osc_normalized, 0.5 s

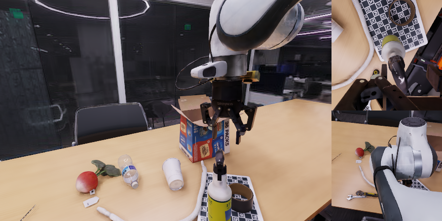R 366 121 292, -6 -5 -100, -88 -46 7, 62. Camera 56 434 501, 88 -38 -29, -40 -92 -2

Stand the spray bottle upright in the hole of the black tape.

[-0.046, 0.080, -0.013, -0.015, -0.004, 0.075, -0.40]
